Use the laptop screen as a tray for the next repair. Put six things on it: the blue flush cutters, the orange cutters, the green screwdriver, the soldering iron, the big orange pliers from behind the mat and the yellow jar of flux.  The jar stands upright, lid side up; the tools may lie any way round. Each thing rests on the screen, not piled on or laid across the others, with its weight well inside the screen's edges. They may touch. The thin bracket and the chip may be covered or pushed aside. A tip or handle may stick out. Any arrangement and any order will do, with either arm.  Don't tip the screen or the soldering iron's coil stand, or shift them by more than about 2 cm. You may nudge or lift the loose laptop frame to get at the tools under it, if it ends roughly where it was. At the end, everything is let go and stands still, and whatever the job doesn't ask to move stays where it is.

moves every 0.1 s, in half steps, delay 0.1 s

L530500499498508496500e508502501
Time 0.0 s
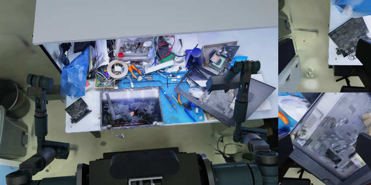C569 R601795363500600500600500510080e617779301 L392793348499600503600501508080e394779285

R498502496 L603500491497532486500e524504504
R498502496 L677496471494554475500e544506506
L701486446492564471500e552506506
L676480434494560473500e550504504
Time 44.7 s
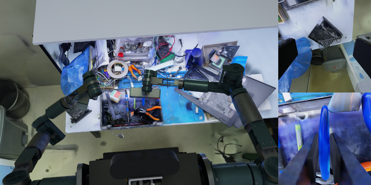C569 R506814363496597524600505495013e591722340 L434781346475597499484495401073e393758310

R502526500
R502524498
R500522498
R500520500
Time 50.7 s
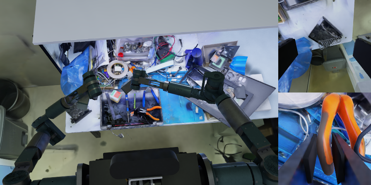C569 R493817392496584553578469554017e575730334 L434781346475597499484495401073e393758310

R516502481
R512500479
R508498475
R506498472
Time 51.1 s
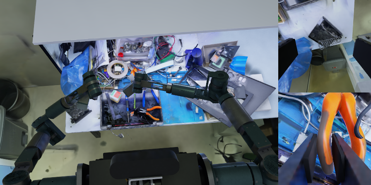C569 R496817387496585553578470554017e579731335 L434781346475597499484495401073e393758310

R506496474
R503496482e512514497
R497464470e510502501
R490434447
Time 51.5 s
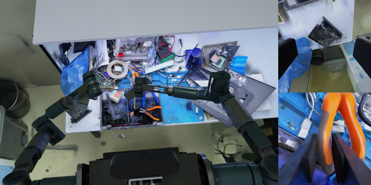C569 R498816381498585552579469554017e582731336 L434781346475597499484495401073e393758310

R495426445
R502428448
R500460472
R498490498
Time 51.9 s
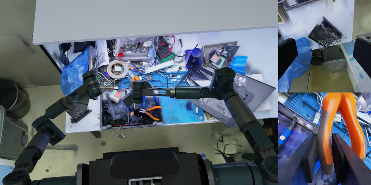C569 R497801369497585552578470554017e583727338 L434781346475597499484495401073e393758310

hold
hold
hold
R462522455497496510490e485524489
R376558349489488531490e453572462
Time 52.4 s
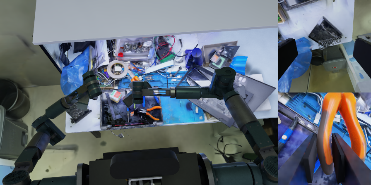C569 R494802368494585553580472554017e580730335 L434781346475597499484495401073e393758310

R319562260478482548490e429600436
R357534291479486540490e443580441
R442510407491494515490e474534472
R493502483
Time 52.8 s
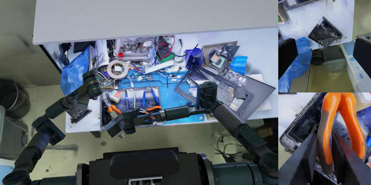C569 R466811329467586540577500564017e572743327 L434781346475597499484495401073e393758310

hold
hold
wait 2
R498512500
R500524498
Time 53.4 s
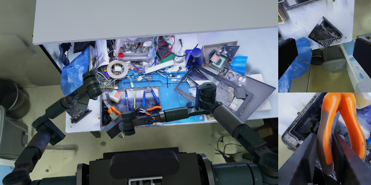C569 R466812330467585541577499563017e571744326 L434781346475597499484495401073e393758310

R502528500
R500528498498500502490e509532485
R500528498e510536481
R502530496
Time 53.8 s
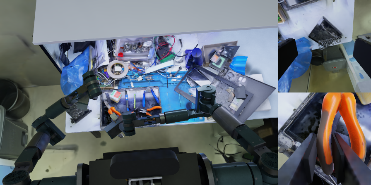C569 R466817330467585540578500563017e572747325 L434781346475597499484495401073e393758310

R502524498
R500512498500500500514
R500502498500500500513
hold
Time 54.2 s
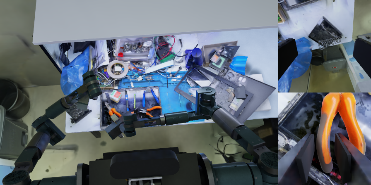C569 R466821330467585540578501563028e573750323 L434781346475597499484495401073e393758310

hold
hold
hold
R502482498
R504462494
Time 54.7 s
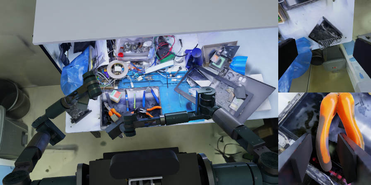C569 R466819329467585540577501563031e573750324 L434781346475597499484495401073e393758310

R507434493500500500514e504496504
R509414489500500500514e503490506
R526420502496508500539
R547430520494516498536
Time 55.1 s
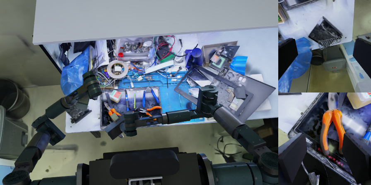C569 R469805328468586539578501562055e574748325 L434781346475597499484495401073e393758310

R554432527494518498514
R554432527494516498500
R554432527494516498500
R554432527492518497500
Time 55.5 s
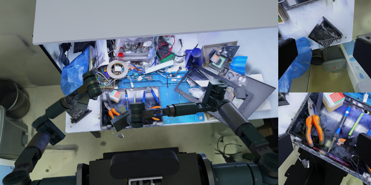C569 R483789333476589539586501550080e579742331 L434781346475597499484495401073e393758310

R554432525492518497500
R554432525494518498500
R552432526494518496500
R552432526494518498500
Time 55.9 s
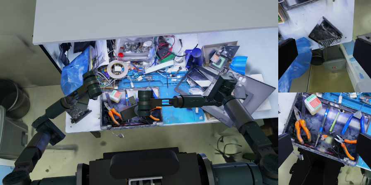C569 R495775338484592536593501538080e583736334 L434781346475597499484495401073e393758310

R529460514496510500500
R506490504
hold
hold
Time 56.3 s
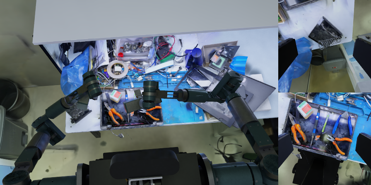C569 R499769341486592536594502533080e585733336 L434781346475597499484495401073e393758310

hold
hold
hold
hold
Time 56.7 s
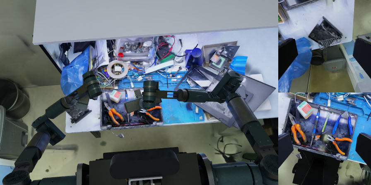C569 R499769341486592536594502533080e585733336 L434781346475597499484495401073e393758310

hold
hold
hold
hold
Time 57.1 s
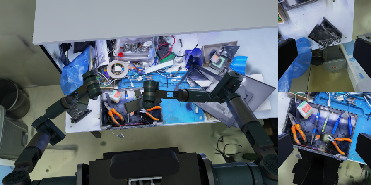C569 R499769341486592536594502533080e585733336 L434781346475597499484495401073e393758310

hold
hold
hold
hold
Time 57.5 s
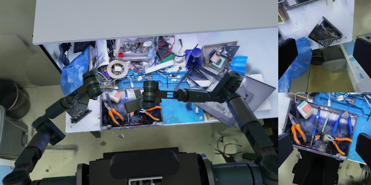C569 R499769341486592536594502533080e585733336 L434781346475597499484495401073e393758310

done
